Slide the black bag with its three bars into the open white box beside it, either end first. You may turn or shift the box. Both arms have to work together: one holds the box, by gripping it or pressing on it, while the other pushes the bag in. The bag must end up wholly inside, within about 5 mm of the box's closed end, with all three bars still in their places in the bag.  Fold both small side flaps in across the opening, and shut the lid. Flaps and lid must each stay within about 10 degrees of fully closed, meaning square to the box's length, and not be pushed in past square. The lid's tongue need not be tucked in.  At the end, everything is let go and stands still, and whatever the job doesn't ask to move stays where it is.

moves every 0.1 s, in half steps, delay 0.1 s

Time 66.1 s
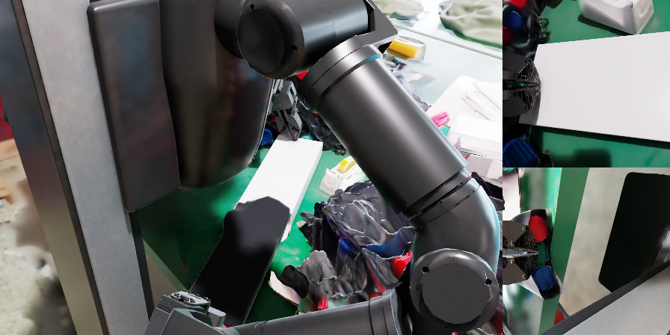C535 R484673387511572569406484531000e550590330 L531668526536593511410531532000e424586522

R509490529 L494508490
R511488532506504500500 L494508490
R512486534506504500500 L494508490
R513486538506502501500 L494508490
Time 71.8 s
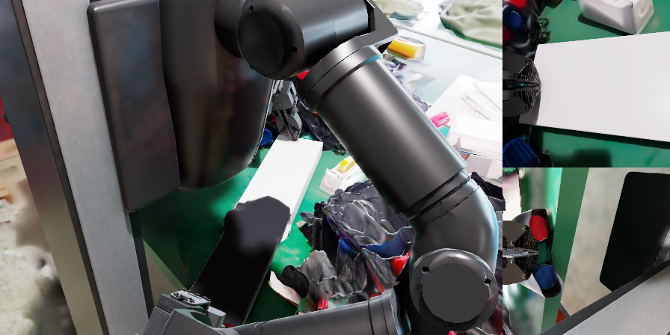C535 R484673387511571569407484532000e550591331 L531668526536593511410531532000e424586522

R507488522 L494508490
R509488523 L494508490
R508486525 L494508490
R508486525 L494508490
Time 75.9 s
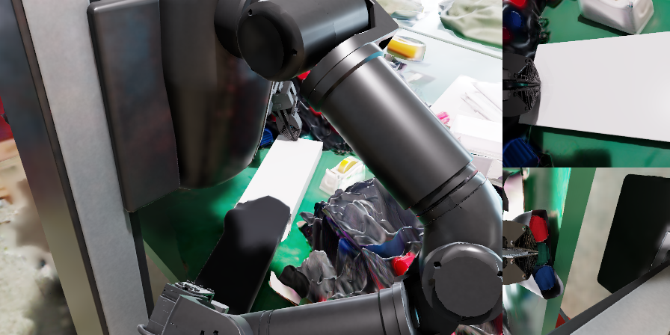C535 R484671387511573567406484532000e553589331 L531668526536593511410531532000e424586522

R513490532509504498500 L494508490
R513490532508504500500 L494508490
R513490532508504500500 L494508490
R506498524508504500500 L494508490
R501504519508504500500 L494508490
R498508510506502500500 L495490495
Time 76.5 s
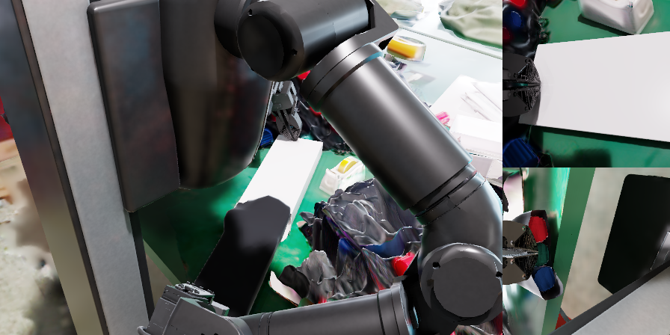C535 R485672387511572568407484532000e552590332 L531668526536593511410531532000e423586522

R494508500 L496472499
R490506491 L485458459491504510540
R490506483 L481448427486504515540
R495506486 L481460403482504516540
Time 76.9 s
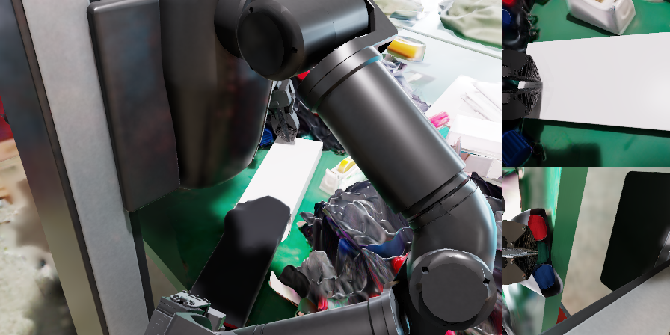C535 R483673385512571570407483533000e550592332 L525664516526596503408524532025e424586522

R499502498 L480476398482504516540
L477488393481504518540
L474496390481504518540e518538476
L474502388479506517532e519540472
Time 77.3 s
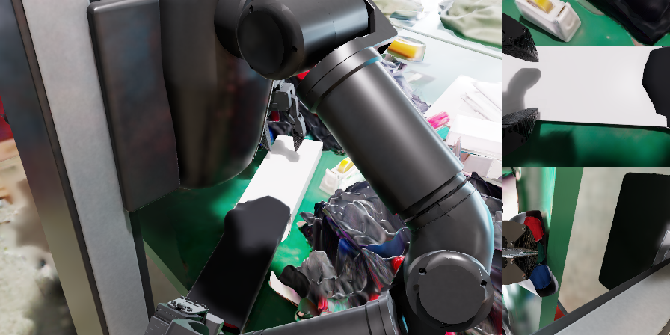C535 R483674385512571570407483532000e549592332 L519662495511599489406515532074e427590520

L475502386479504517519
L479502402481502518509
L478506406479504519500
L482506423481504520500
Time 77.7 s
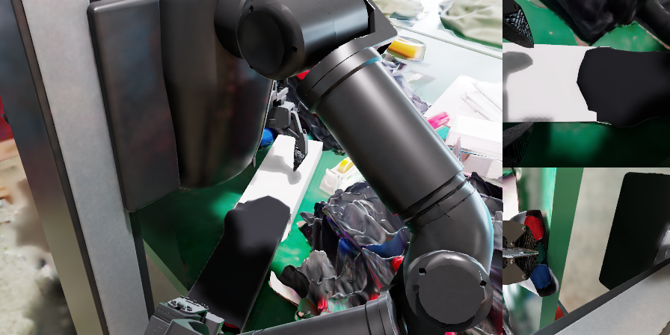C535 R483674385512571570407483533000e549592332 L513663472496596473406506534093e431596514

Re500508510 L485506435481504520500
Re500508508 L496502466489502512500e525500500
L503500497e510492509
L507498512
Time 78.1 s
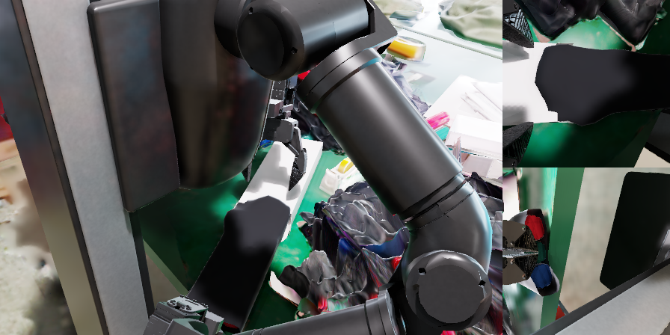C535 R483673385511570570407483532000e550593333 L510664463486592465407500536093e436599512

L506498510
L506496508
L506496508
L504498507
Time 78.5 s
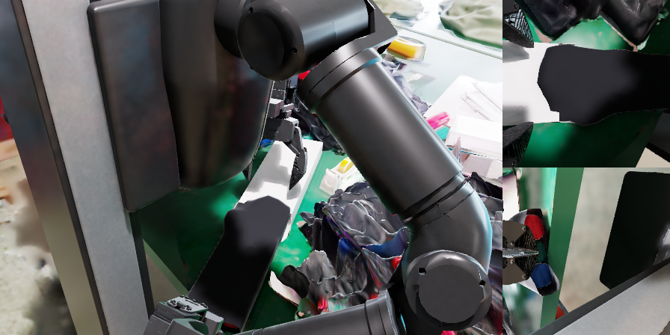C535 R483673385512570570407483532000e550593333 L510664463486593465407500536093e436598513

L503498505
L503498503
hold
hold
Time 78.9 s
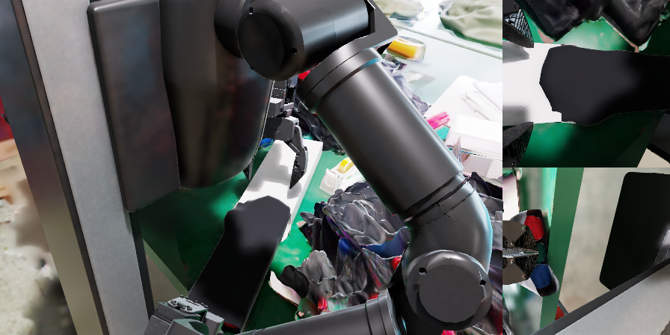C535 R483673385512570570407483532000e550593333 L511664464487593465406500535093e436598513

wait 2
L497500489500500500484
L493500478502500499484
L489500468502500499486
L486502464500502500493e503496505
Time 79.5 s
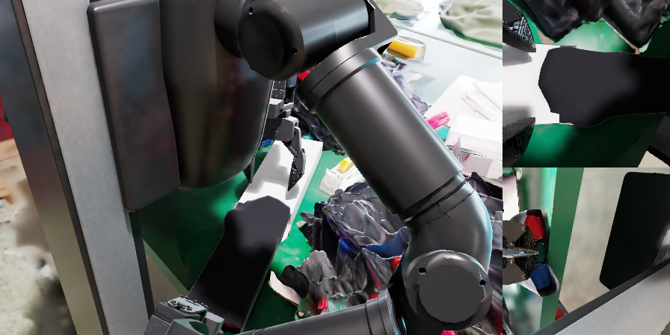C535 R483673385512570570407483532000e550593333 L510664462488593466406500534078e436598513

L489502470e508490510
L487504476
L487506476
L490508475502500500500
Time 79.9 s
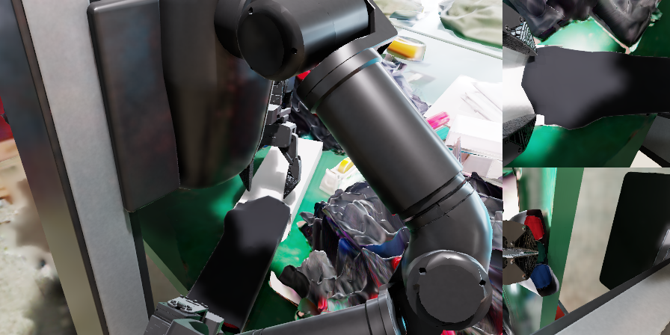C535 R483673385512570570407483532000e550593333 L508665457488593467406500534076e437598513

L492508475
L492506475e509494506
L492508482e508490510
L492510490
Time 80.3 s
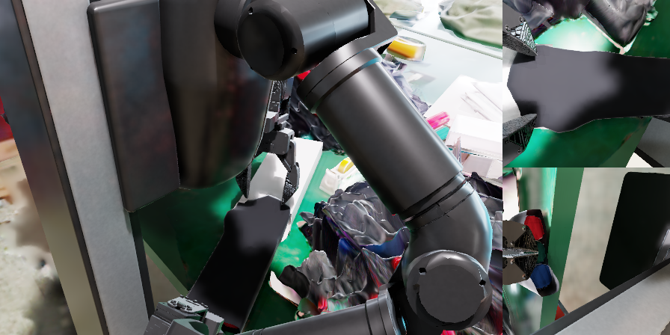C535 R483673385512570570407483532000e550593333 L508666453488594467406500534076e437599512

L492512490502502500500
L494512490
L493512488
L495510488
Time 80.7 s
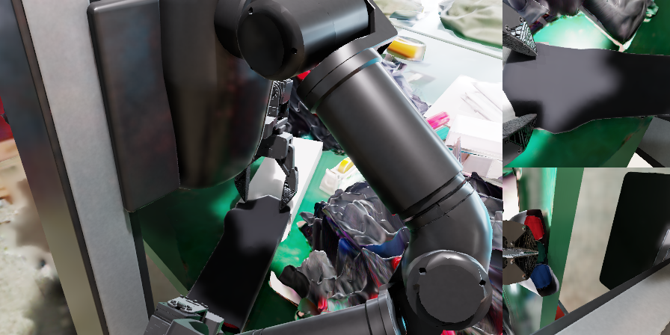C535 R483673385512570570407483532000e550593333 L507668451488594468406500535076e438598513

L496508493e506492508
L497508495e506490508
L496508501
L496510499
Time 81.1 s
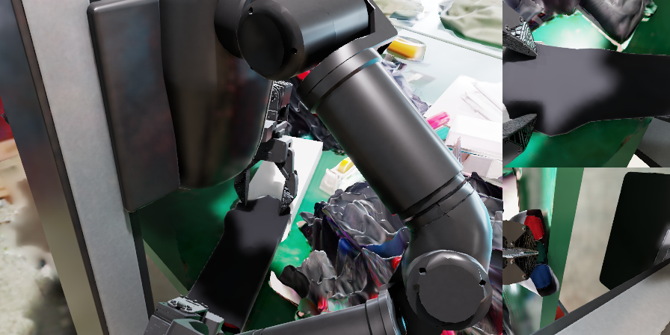C535 R483673385512570570407483532000e550593333 L507669450488594468406500535076e439598513

L496510499
L496510499
L496510499
L497510497
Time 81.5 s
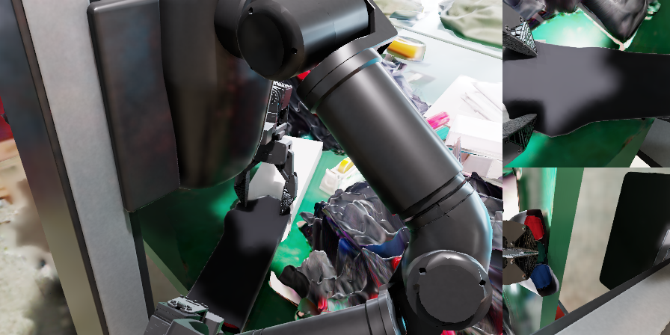C535 R483673385512570570407483532000e550593333 L507670451488594468406500534076e439598513

L497510497
L497510497
L497510497
L497512497
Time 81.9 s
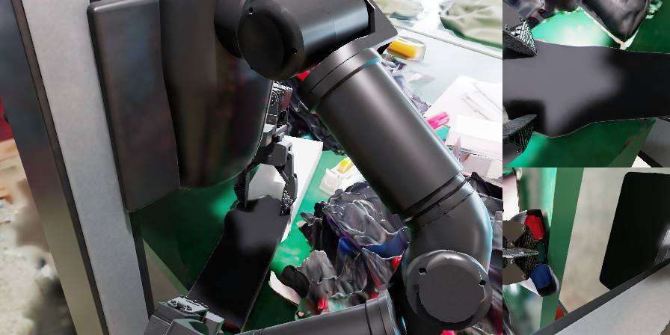C535 R483673385512570570407483532000e550593333 L507671451488594468406500535078e439598513

L496514499
L496514499e503496503
L496514499
L494512499502498500507
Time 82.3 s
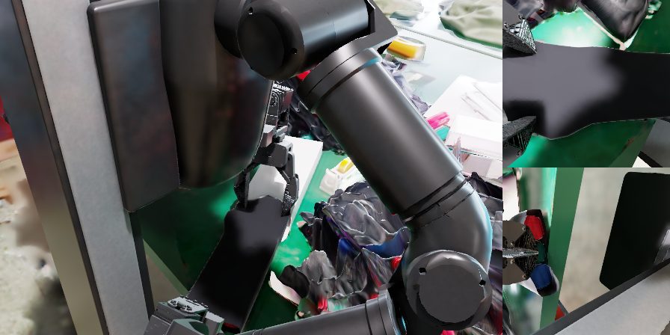C535 R483673385512570570407483532000e550593333 L507672450488594468406501535081e439598513

L494512500
L494512499
L494512499
L494512500
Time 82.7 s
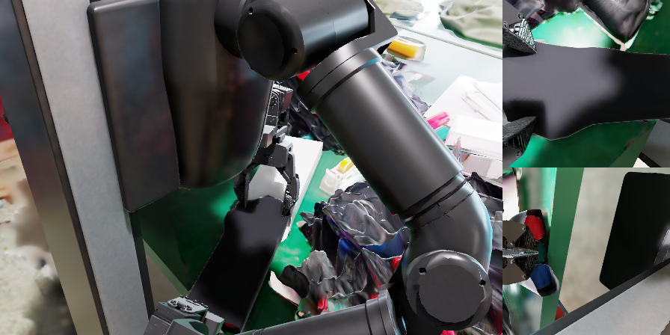C535 R483673385512570570407483532000e550593332 L507672450489594468406501535081e440597513

L494512500
L494512499
L494512499
L494512500
L494512500
L494512499
L494512499
R495488488 L494514500
R491474477 L494518500
R489458477501500504500 L492520498
R494450484502500509500 L492520498
R502468500500500508500 L491520494
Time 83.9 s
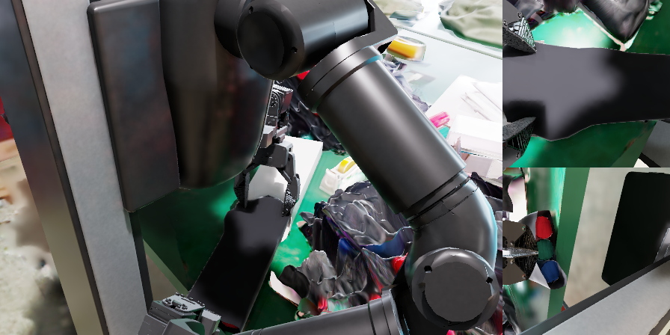C535 R482666382510570571407480532000e551590331 L507672450489594468406501535083e440598513

R507488514500500506500 L488520491
R511498523501500504500 L485518484501500502490
R511498521501500504500 L481518477
R511498523500500506500 L477518468
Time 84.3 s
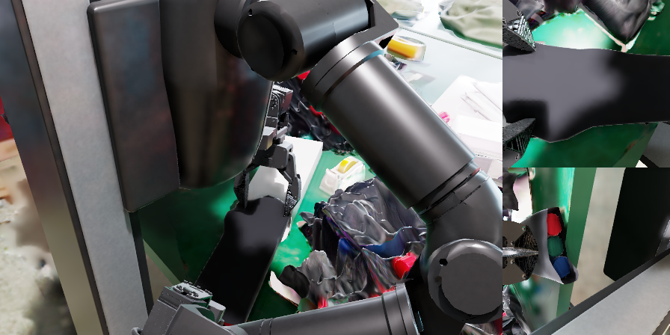C535 R483664386507570571408476532000e554587331 L508672450490595469406501534085e440598513

R509498521500498506500 L473518458
R511498523503500505500 L470518453
R500500500500500500500 L500500500500500500500
R500500500 L500500500500500500500
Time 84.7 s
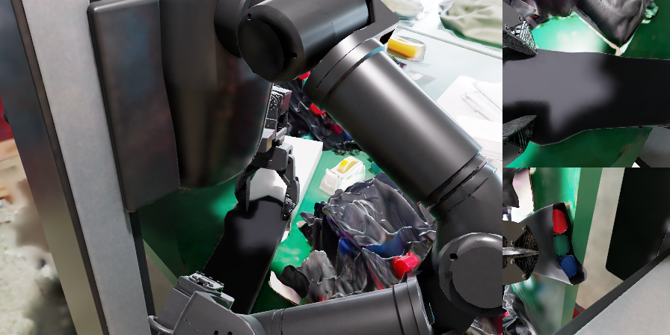C535 R484664389505569572409473532000e556586331 L508671446491595469406502534077e440599512

L502508517
R501498504 L499506512
L500506510
L499506506
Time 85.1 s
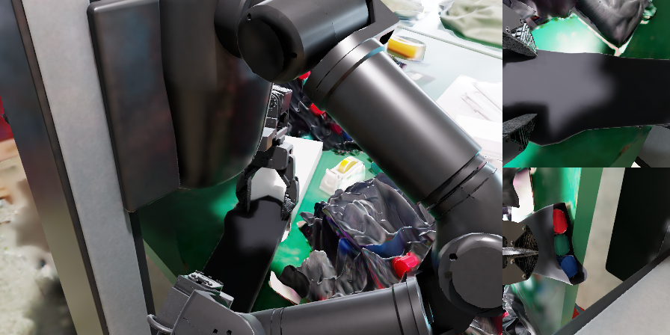C535 R484664389505570572409473532000e556586331 L508671447491595469406502534075e440599512

L499506506
L499506506
L499488506
L499472506
L465464510484480498460
L428466517468460494460
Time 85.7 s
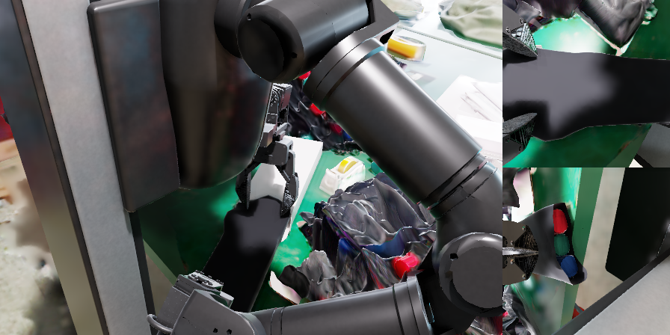C535 R484664389504570572409473531000e557585331 L507666448494593464404505528068e432596513

R523498498499498506500 L400482514466452498460
R546496497493498511500 L397488493466454498460
R563496497491498510500 L400494465463454499464
R561496503492496508500 L402502455463454499475
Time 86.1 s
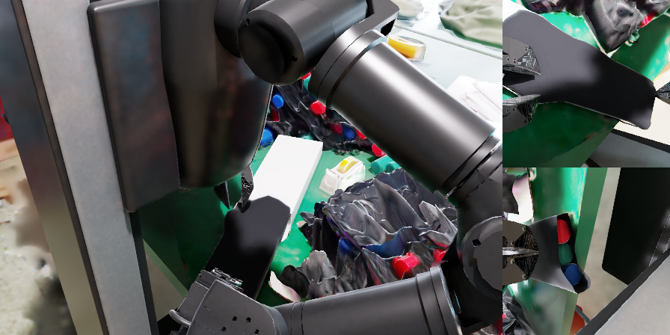C535 R490664389498572569410468531000e561576329 L488664447514581442401511490010e405584515

R563502503492496508500 L410510438463454499490
R562506507492498508500 L414518433465454501500
R564512510492498508500 L423522419463456501500
R561516513494498509500 L432528411461456500500
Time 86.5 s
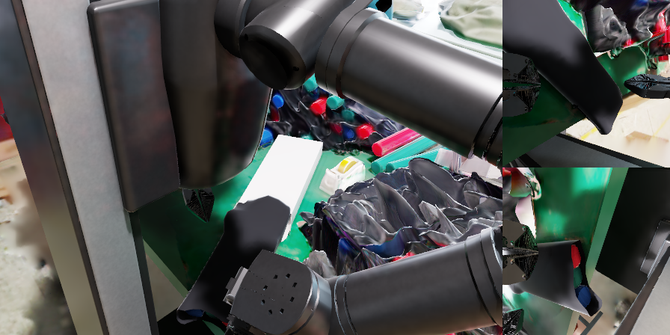C535 R501666389489577563412463530000e566561325 L475665435540562433411508455000e389575511

R544528515 L450532403472470503500e471536450
R523538516 L464536398484486504500e479552443
R501538511 L498522409492494500500
R498532510 L509522424
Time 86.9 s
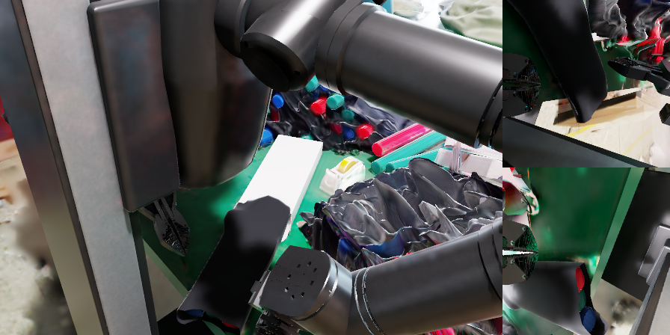C535 R507672391489577562412462530000e566559325 L468672417549554432419501442000e385581503

R495518503 L517514440
R496506499 L516510452
L511504474
L501498488
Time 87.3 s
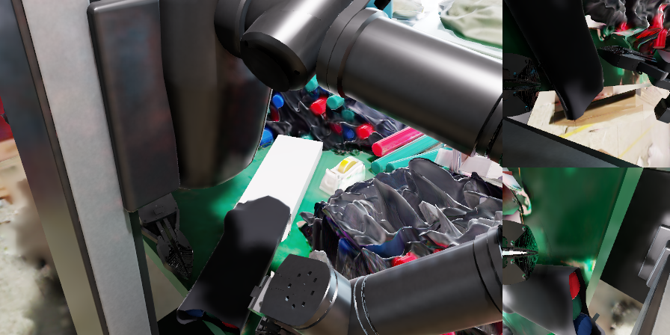C535 R507675392488577563412462530000e567563327 L472675408549554432419500442000e386587498

L497498495
L497498495
L497498495
L497498495
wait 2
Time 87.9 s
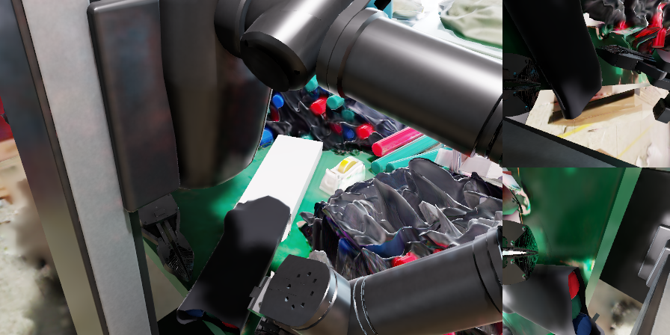C535 R507675392488577562412462530000e567563327 L472675408549554431419500442000e386588497

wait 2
R493500502 L510498492
R488502505 L518498486500500498500
R484500506 L522494487
R484500506 L518496492
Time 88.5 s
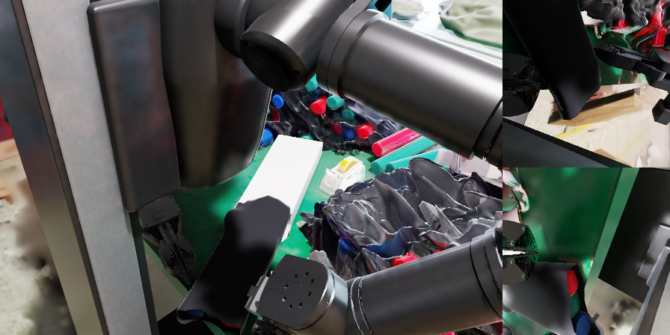C535 R505675392489577562412463530000e567565328 L473675406549554431419501442000e387590496

R484500504 L517498496
R482498506 L517496496
R482498506 L515496498
R480496505 L517494498
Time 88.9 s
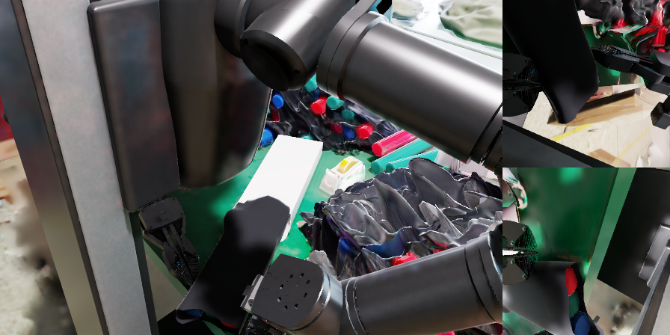C535 R505676393491578562412464532000e567567329 L474676405548555431418500442000e388591495

R480494505 L517492498
R481494503 L517492498
R481494503 L516490500
R481494503 L516490500
R481494503 L516490500
R481494503 L516490500
R481494503 L516490500
R481494503 L516490500
R481494503 L516490500
R481494503 L516490500
R481494503 L516490500
R481494503 L516490500
R481494503 L516490500
R479494501 L517490498
R479494501 L516490496
R478492497 L514488493
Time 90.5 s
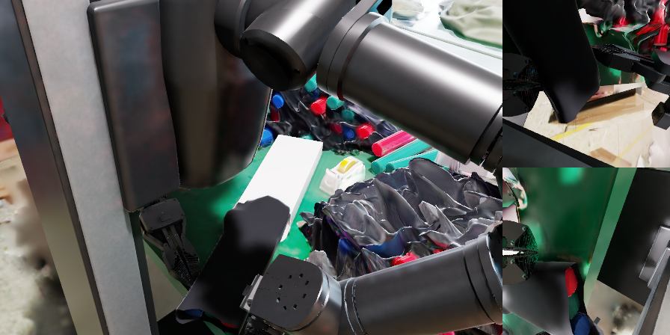C535 R505676393491578562412465532000e567567329 L474676405548555431418500443000e388591495

R477492494 L515488491
R475492492 L514486487
R476492488 L514484485
R475494484 L513482483
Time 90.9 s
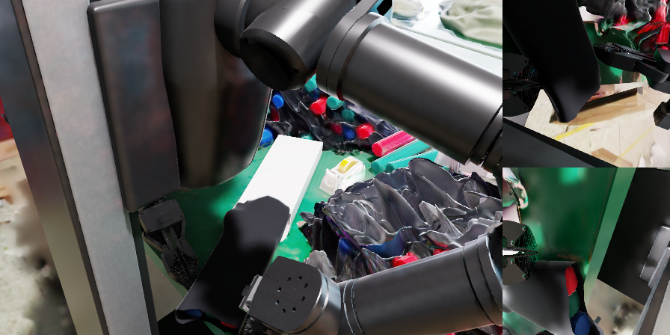C535 R504675393491577563412464531000e567567329 L474677404548556432418500443000e388592495

R476494482 L513480483497498495500
R474496479 L514480479497498495500
R475498477 L514482477497498495500
R475498475 L514482477495498495500
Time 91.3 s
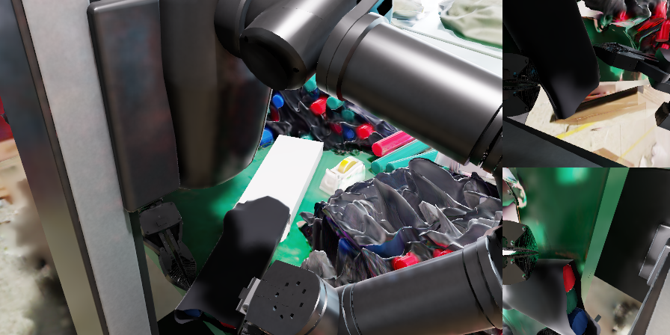C535 R503674390491577563412464531000e566567328 L473676402548556432418500442000e387592494

R477498476 L514482479495498495500
R477500478 L512482478497498495500
R477500478 L512482476
R476498480 L514482479495498495500
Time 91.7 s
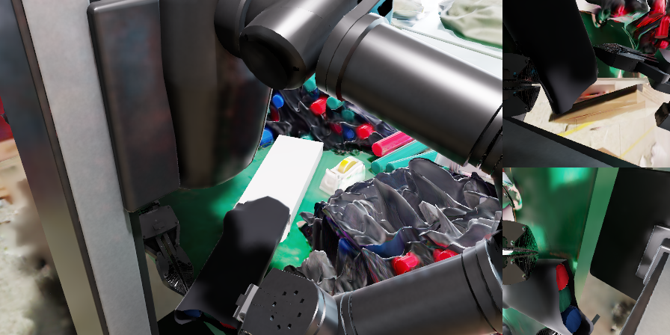C535 R502674387491577563412464531000e566567328 L472676399548556432418500442000e387593492

R478498480 L513482481495498495500
R478498482 L515484483
R479498484 L515484483
R482498491 L515484489
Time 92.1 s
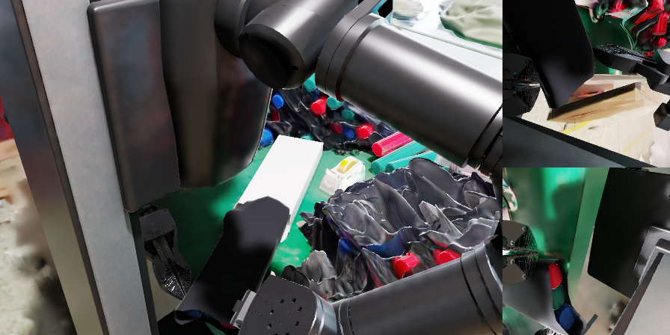C535 R500675384490578562412464531000e566568327 L471676397548555432418500442000e387593491

R486496499 L516486492
R487496501 L516486494
R487496501 L516486494
R487494501 L516486496
R487494501 L516486496
R487496501 L516486496
R489496501 L516486494
R489496501 L516486494
R489496501 L516486496
R489496501 L516486496
R489496501 L516486496
R489496501 L516486494
R500498500 L500484500
R509500496 L484482504
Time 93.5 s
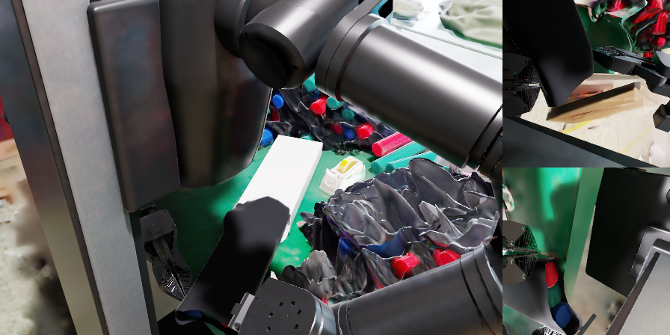C535 R500675383489577562412463531000e566567327 L471675396549554432419500442000e386591492

R517502504 L479482550499492498530
R526506511 L476488595501488502530
R523504522 L494498622503476503525
R519504530 L513498623504464501510
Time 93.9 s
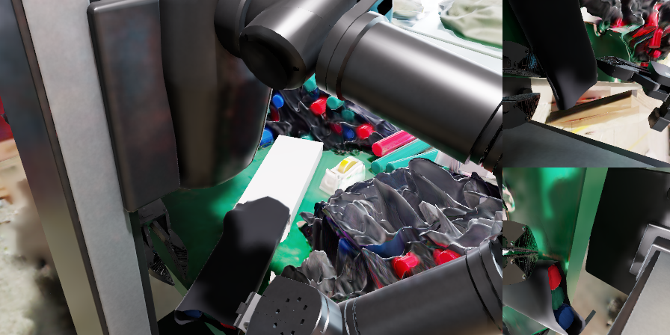C535 R502675385488577562413462530000e566566327 L468672411556553437425500434028e383583498

R511500521 L518504618503462503500
R508500508 L522508617503462505500
R506502500 L533510615503462503500e492478506
R506502500 L538512613503462503500e492486500
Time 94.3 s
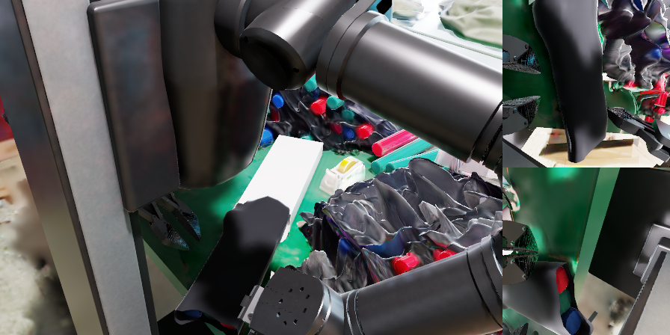C535 R503675388488577563413462530000e566565327 L474672434570555456447500415030e382576503

R506502500 L541512601503460503500
R506502500 L542510589504462501500
R506502501 L537508567502462500500
R504502499 L536508554502462500500
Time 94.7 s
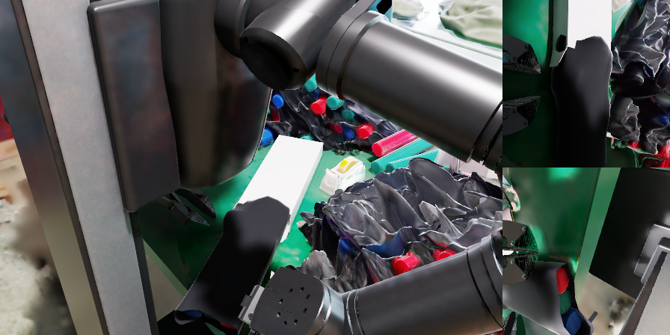C535 R503675388488577563412462530000e566565327 L482674453579557479473501404030e381576502

L520506526500478502500
L509500506500494500500
L503498503
L503498503
